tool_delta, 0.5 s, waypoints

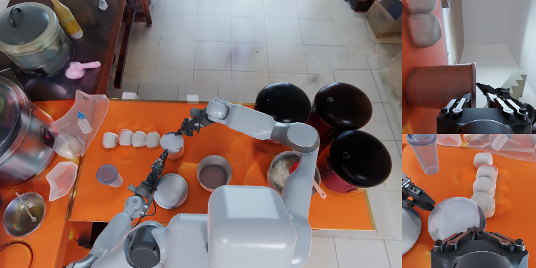R -126 1140 497, -64 77 -5, -10 -2 99, 0. L -169 1141 406, 41 2 91, 1 -100 2, 30. Camera 1290, 0 92 40, 100 0 0

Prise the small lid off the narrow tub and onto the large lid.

R482494512501496502500 L499511511508499501501
